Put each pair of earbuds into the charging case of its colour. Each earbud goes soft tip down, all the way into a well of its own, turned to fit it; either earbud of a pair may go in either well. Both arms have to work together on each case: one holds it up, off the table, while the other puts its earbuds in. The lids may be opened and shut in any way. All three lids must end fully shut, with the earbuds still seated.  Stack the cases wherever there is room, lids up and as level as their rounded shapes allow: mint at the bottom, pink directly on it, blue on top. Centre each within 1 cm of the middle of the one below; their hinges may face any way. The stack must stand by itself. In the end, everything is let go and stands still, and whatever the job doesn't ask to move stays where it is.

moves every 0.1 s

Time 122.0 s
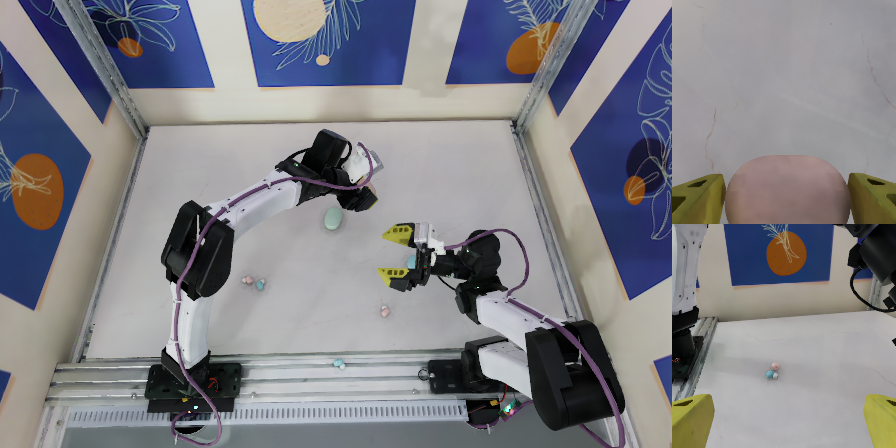C559 R519690349401500516516500599076 L516702398565568533545501410060

L485489459493513499500
L487488458494514498500
L488489455494515497500
L486491447493517498500
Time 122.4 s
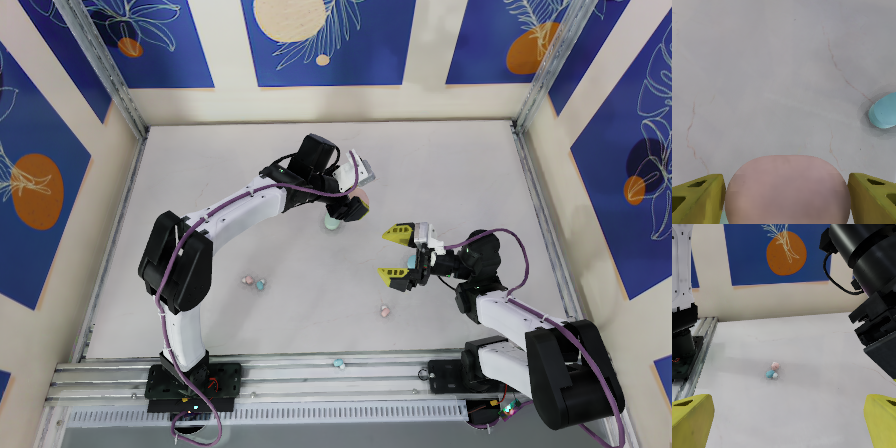C559 R519690349401500516516500599076 L512698388570567526535500406060

L489490456493514498500
L492488455494515497500
L493490451494517497500
L492492443493519497500
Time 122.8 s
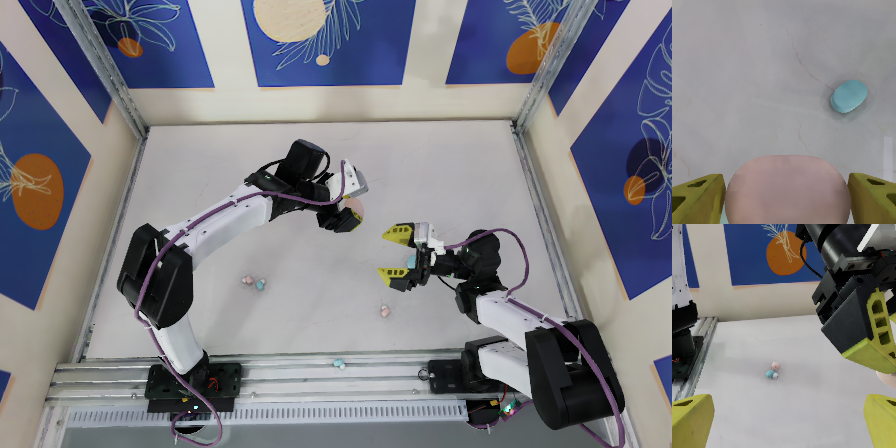C559 R519690349401500516516500599076 L509693378574565518524500403060

L495493452493516497500
L500490451494518497500
L504490450495519497500
L505491446495520497500
